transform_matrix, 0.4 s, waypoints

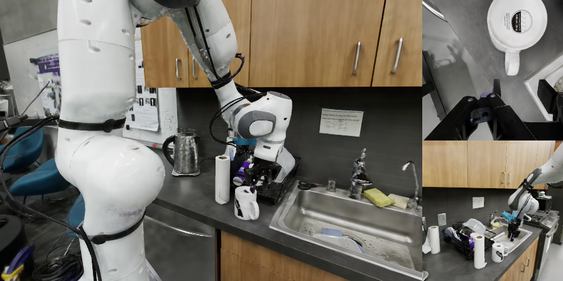R 495 17 158, 8 24 -97, 94 -33 0, 49. Camera -100 -397 516, 65 72 -25, 74 -67 -1
matrix: 0.323 0.943 0.081 0.495 0.913 -0.333 0.235 0.017 0.249 -0.002 -0.969 0.158; gripper: 0.049

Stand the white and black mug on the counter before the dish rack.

matrix: 0.319 0.944 0.081 0.496 0.916 -0.329 0.230 0.018 0.244 0.001 -0.970 0.155
